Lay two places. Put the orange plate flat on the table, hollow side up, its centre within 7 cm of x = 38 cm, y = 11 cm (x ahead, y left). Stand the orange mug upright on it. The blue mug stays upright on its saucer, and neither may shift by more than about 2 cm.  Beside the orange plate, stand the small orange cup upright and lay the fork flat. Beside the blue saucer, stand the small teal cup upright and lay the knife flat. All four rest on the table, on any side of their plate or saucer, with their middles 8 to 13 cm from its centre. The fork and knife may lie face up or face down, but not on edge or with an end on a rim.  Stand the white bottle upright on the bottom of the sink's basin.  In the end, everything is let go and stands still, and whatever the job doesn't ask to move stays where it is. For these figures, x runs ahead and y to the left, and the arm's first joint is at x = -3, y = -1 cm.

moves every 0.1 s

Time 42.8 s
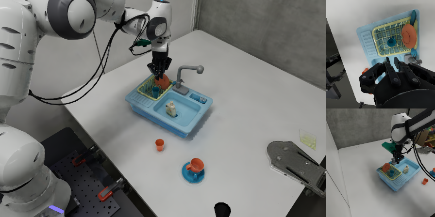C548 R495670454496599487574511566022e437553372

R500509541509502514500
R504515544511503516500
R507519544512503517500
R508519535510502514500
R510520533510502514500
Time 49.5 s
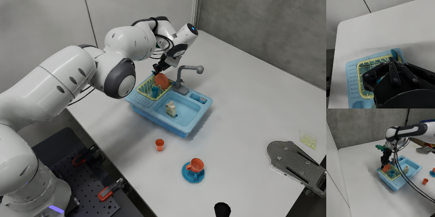C548 R488687485451585518571527565003e455599377

R501501499
R501501499
R501501499
R501493498
R500485496
R499473495
R499462495
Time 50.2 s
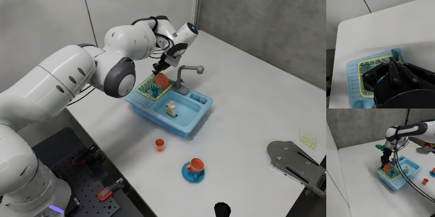C548 R488686485451586517571527565003e455597377

R496449490502499499498
R492441484504498499498
R484446472508495500498
R477453460511492500498
R470461450514490501498
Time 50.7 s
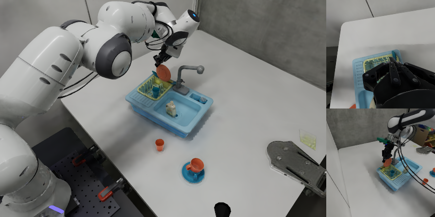C548 R490672483454586521570520569002e454579375

R468474455510492502498
R461481449510492503498
R459483449512491502498
R458480447514490501498
R458478444516489500498
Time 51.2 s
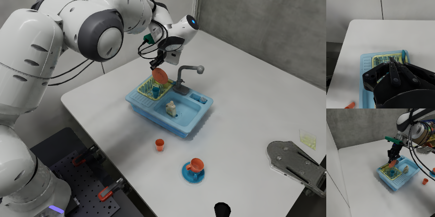C548 R484666468451583528561510579002e453557364

R458478442516489500498
R458480441516489499498
R465484454512493499498
R466487455512493498498
R465490454513492498498
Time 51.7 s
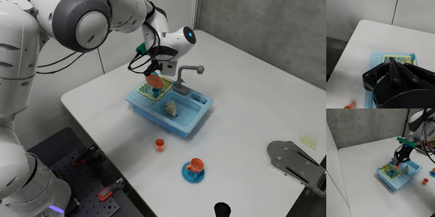C548 R477663453448578535552497585002e450543353

R463491450514491498498
R469491459511493498498
R470492458511494498498
R469493457513493497498
R466495452514492497498
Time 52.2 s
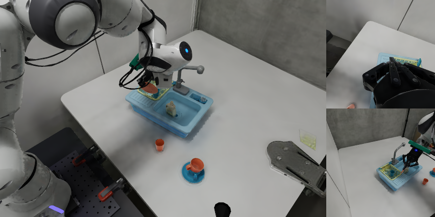C548 R470664440444573541544484588002e448537346

R471494461511494497498
R471496460511494497498
R470497459512493497498
R468500453514491497498
R468505450516490497498
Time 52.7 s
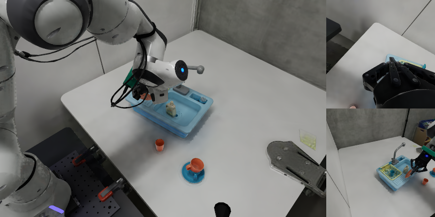C548 R465667426442568545535471589002e447533340

R468507449517490497498
R469508452517490497498
R471512456517490498498
R473516460517489498498
R476519464516490498498
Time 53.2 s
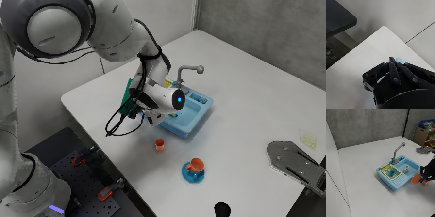C548 R459674410438561549522454586002e451534336

R480527470516490498498
R483532474517491499498
R485536477517491499498
R488539480517491500498
R492540484517491500498
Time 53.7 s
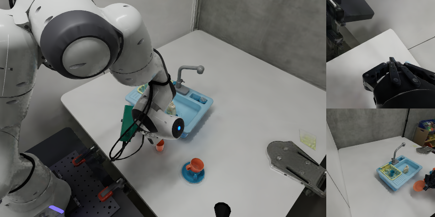C548 R456688400433554552512439578002e462543336

R494540487517491500498
R494528491513492500498
R494524493511493500498
R494520494510493500498
R494516495510493500498
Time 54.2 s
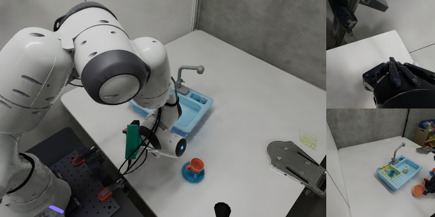C548 R456701396430548553506430571002e473556336

R494514495509494500498
R494511495508495500498
R493504497506497500498
R493501498505497501498
R493499499504498501498
